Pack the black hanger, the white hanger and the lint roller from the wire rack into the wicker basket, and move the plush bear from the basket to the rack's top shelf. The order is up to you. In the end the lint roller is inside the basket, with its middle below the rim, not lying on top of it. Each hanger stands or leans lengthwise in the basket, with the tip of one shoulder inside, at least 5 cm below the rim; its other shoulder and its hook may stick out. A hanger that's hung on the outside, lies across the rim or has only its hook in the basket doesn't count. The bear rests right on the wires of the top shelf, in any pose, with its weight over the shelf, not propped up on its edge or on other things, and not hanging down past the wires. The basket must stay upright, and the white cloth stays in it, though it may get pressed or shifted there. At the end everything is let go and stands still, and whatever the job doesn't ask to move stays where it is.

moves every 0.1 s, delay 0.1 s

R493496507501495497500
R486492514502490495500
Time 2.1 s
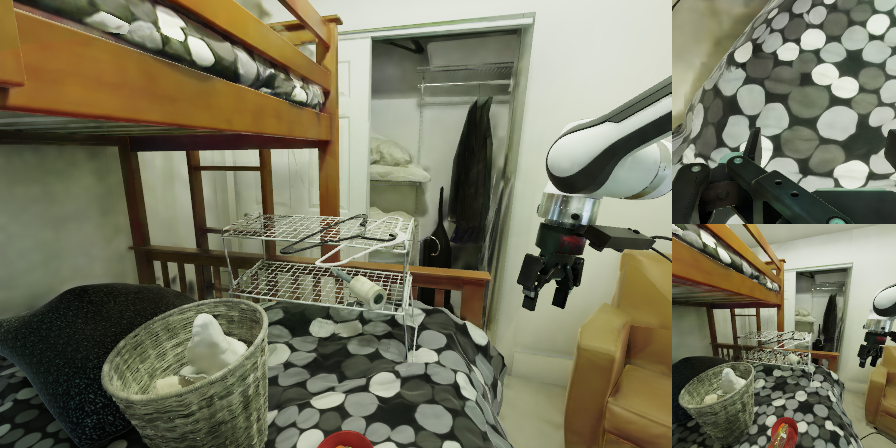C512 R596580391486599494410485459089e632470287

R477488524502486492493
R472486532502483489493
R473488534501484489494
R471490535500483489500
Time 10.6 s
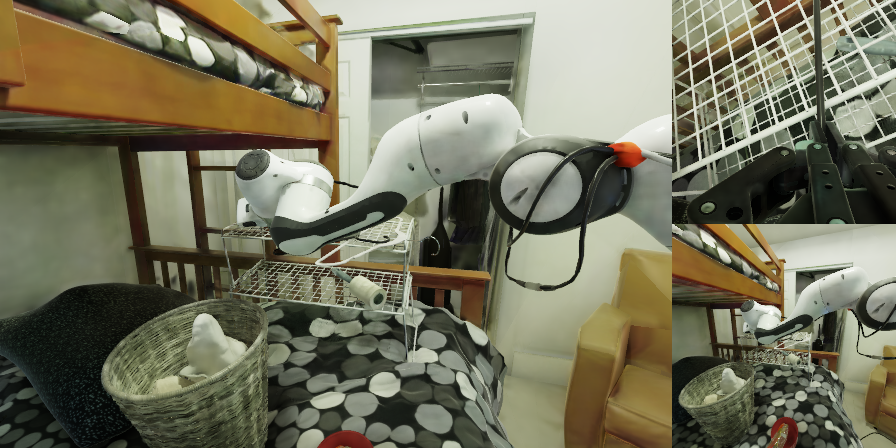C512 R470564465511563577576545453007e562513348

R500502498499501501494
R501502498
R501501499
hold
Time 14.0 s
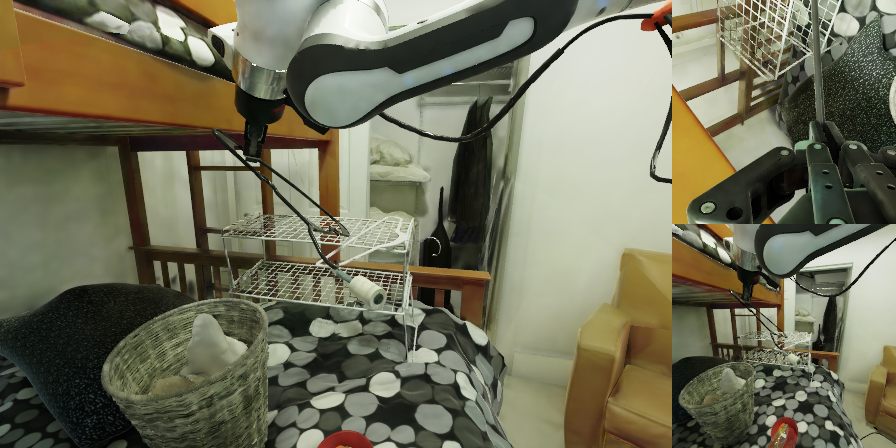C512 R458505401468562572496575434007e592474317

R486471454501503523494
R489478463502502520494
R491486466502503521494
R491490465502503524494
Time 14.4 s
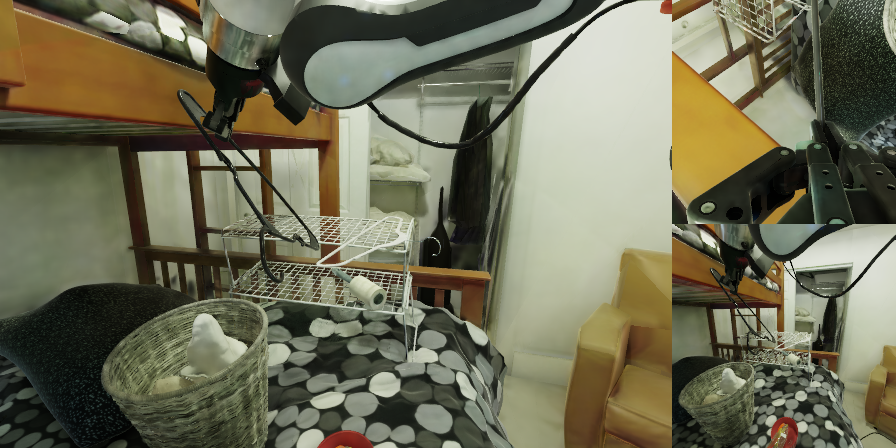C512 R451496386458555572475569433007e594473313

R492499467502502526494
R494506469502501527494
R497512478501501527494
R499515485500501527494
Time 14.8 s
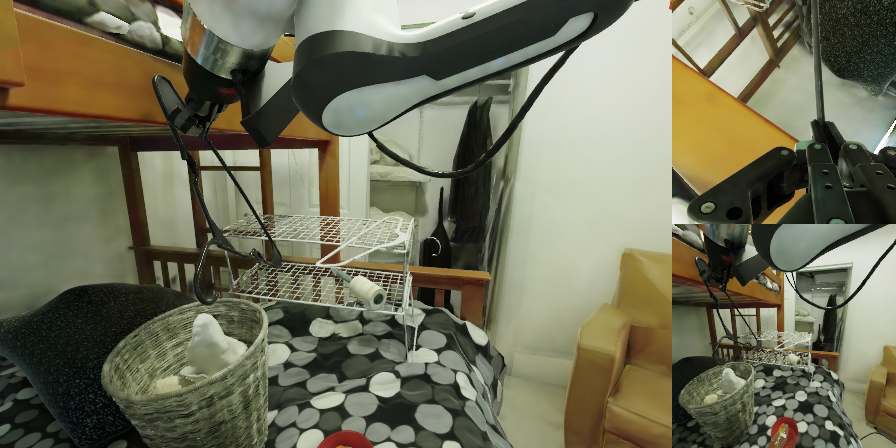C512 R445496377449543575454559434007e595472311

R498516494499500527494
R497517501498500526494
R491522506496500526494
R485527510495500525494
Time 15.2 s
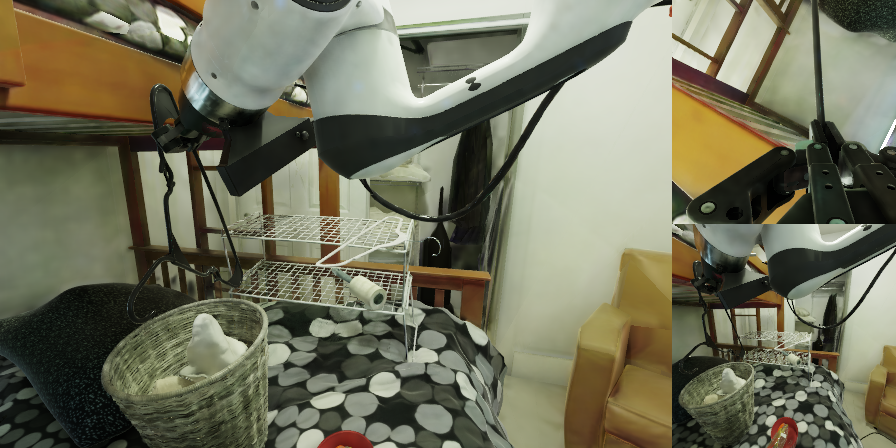C512 R442501376442527577434539436007e594472312

R479535510492500521494
R474541509490501516494
R473538508489501512494
R474534515489502507494
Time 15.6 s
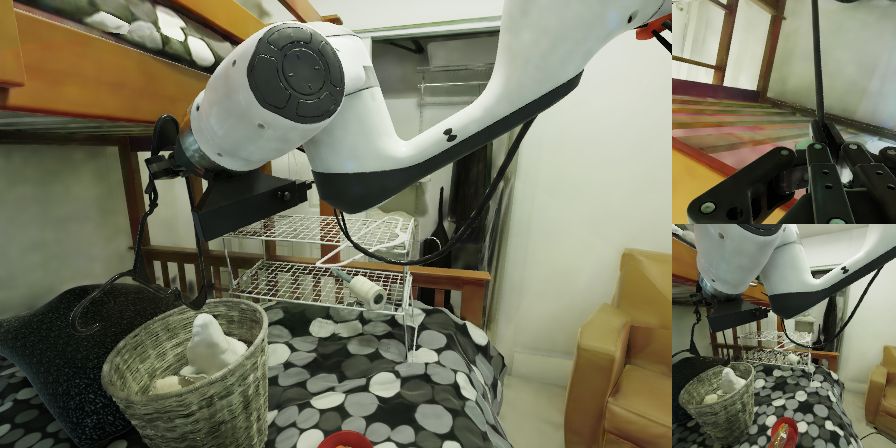C512 R437514379440524577425517436007e589475315

R476531521488502503494
R477531527487502500494
R483522522490501499494
R481522524490499497494
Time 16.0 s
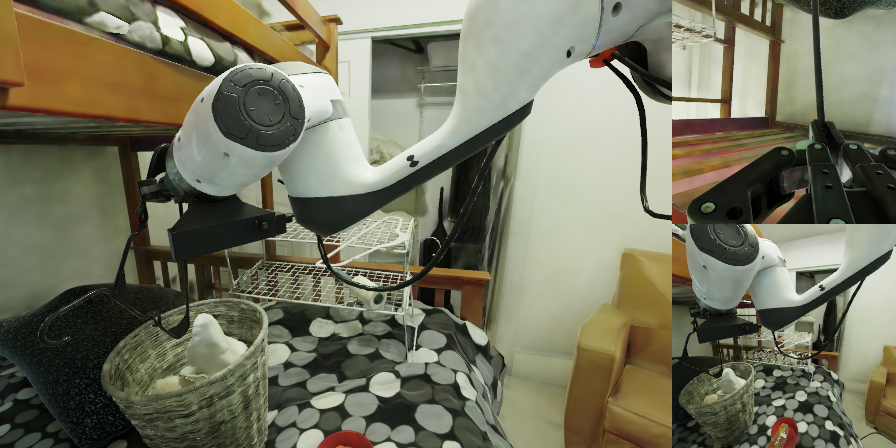C512 R432523385444532576421505439007e581479320

R480523526488498495494
R478525530486498494494
R481518523490496495494
R478521521491495496494
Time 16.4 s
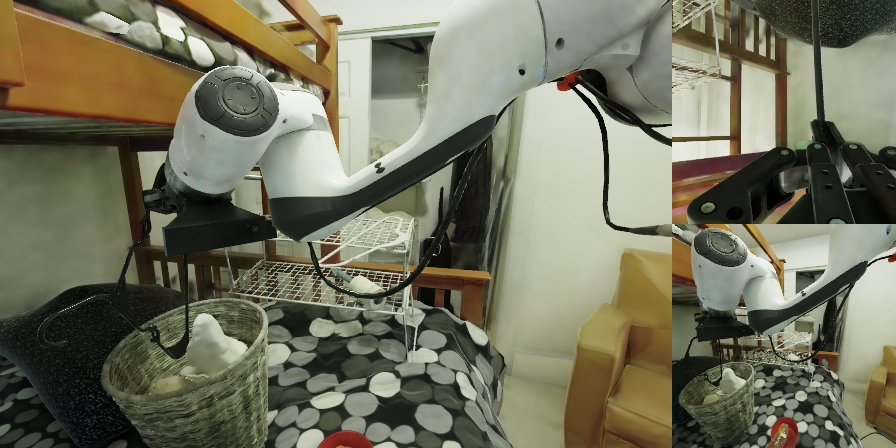C512 R429530392448543573419500442007e576484324

R477527519490494497494
R476532520489494497494
R478526516492494498494
R479528516492494498494
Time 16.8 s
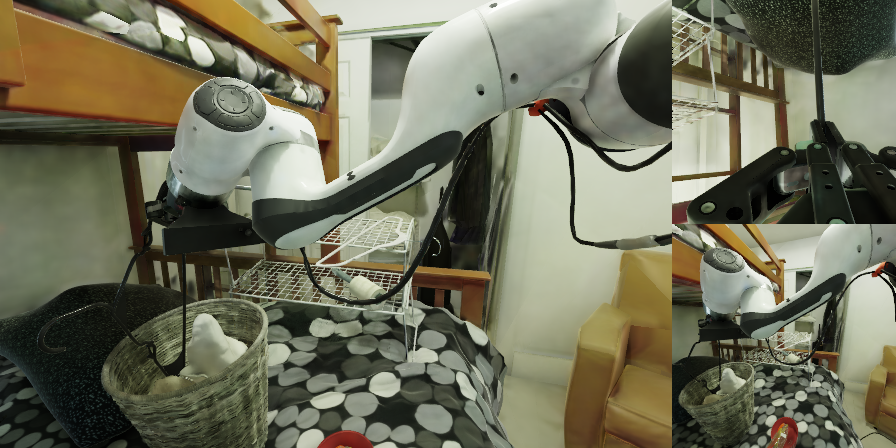C512 R425539399449554567419495442007e571490330

R480531514492493498494
R480535515491493498494
R483527512493493499494
R482528514493492499494
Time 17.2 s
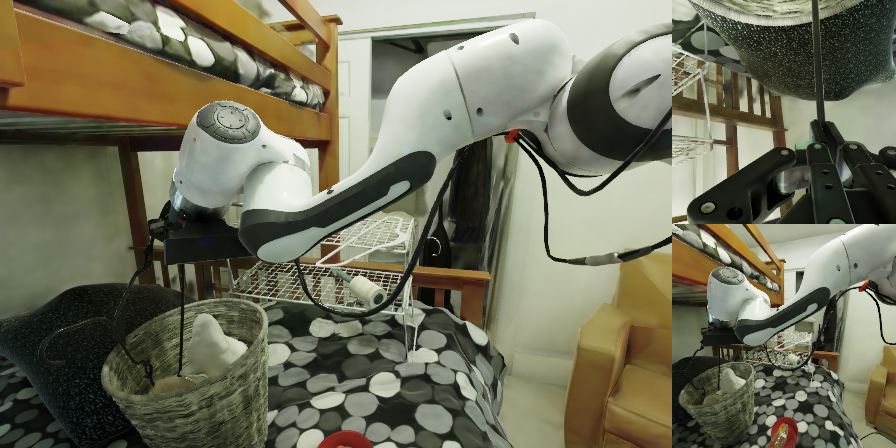C512 R422550404450562560419490442007e567496336

R481530515493492498494
R481532516493491498494
R482526514495492499494
R481522514496492498494
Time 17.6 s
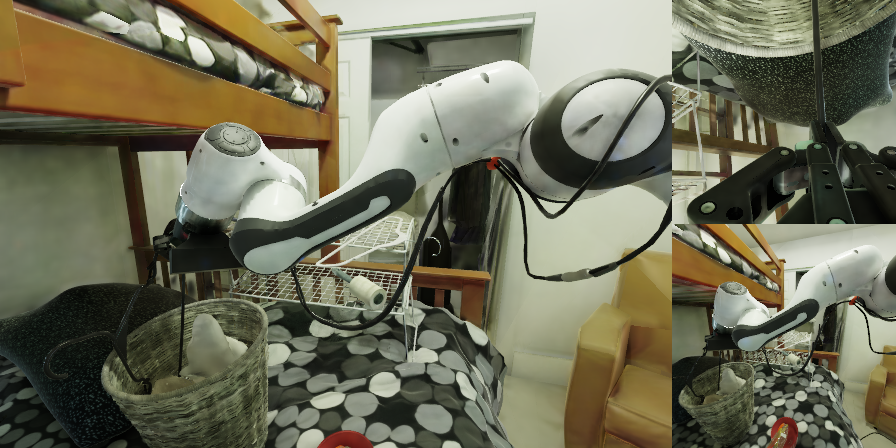C512 R419561408450569552420486441007e564504341

R481517513497491498494
R482513511498491498494
R484511510499493498494
R486509508499494498494
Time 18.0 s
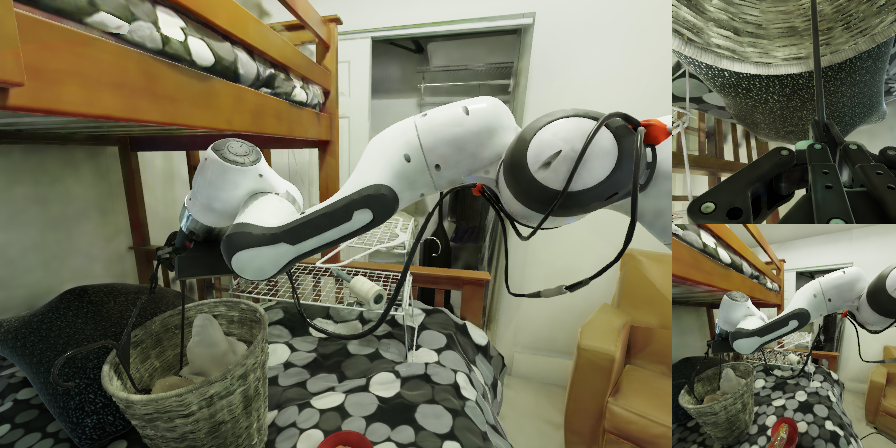C512 R416568413449573545423484438007e560513346

R487506506500494498494
R488504504500494498494
R489503504501494498494
R489503503501495498494
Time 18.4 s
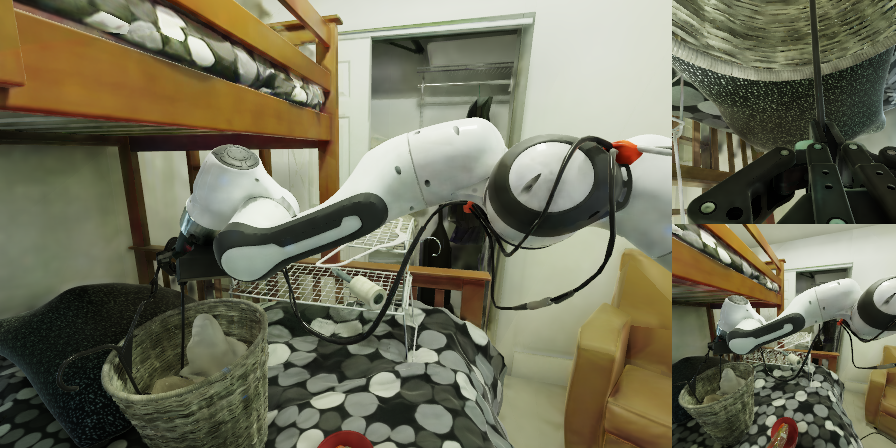C512 R414572415449575542424483437007e558520347

R490503503501495498494
R491501502501495498494
R491498499502495499494
R492496498503495499494
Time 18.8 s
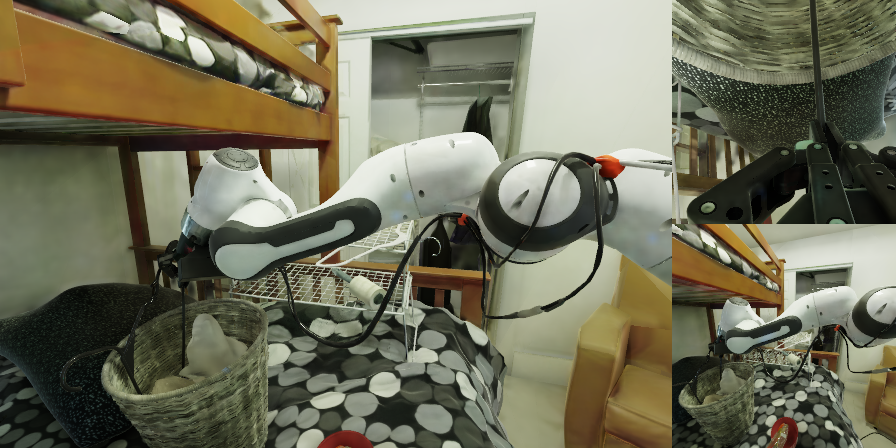C512 R413574417449577539425483437007e557524348

R493495496503496499494
R493494495503496499494
R493494495503496499494
R495495495503497500494
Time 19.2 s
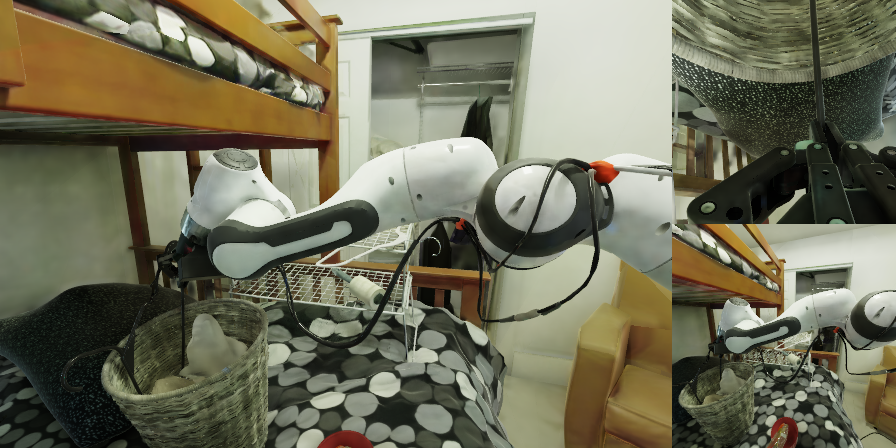C512 R412573416449577539426483435007e556525348

R497497498
hold
hold
R500499502
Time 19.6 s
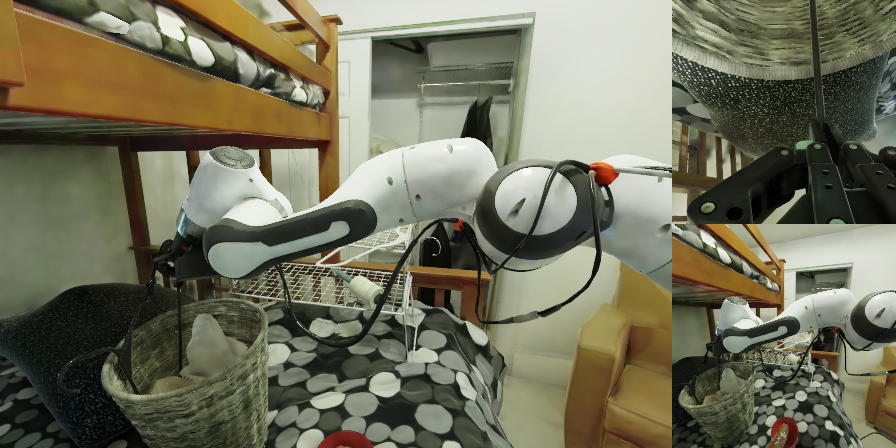C512 R411573415449576539427484434007e555525347

hold
hold
hold
hold
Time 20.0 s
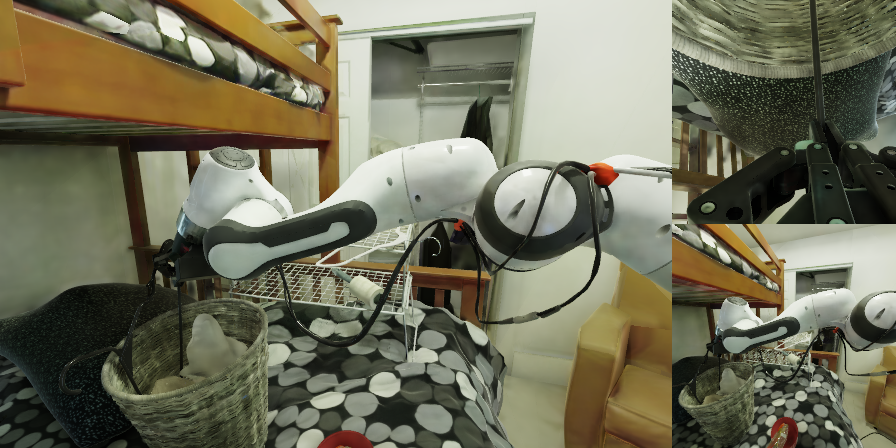C512 R411572416448576540427485433007e555525347

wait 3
R501507499
R501513499
R501513499500500500530
R501511498499500500530
